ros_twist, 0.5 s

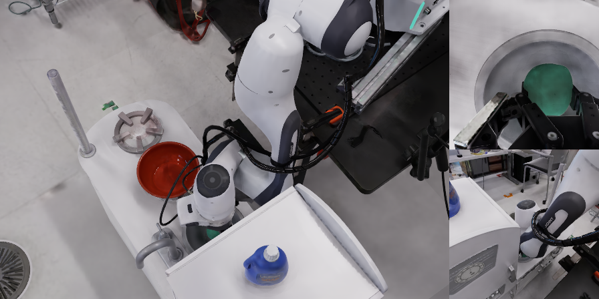R 562 130 -15, -5 -3 -100, -38 93 -1, 51. Camera 814 553 1381, -25 -39 -89, -84 54 0

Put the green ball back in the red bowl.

twist: {linear: {x: 0.000, y: 0.000, z: -0.001}, angular: {x: 0.00, y: 0.00, z: 0.00}}
gripper: {position: 0.010}
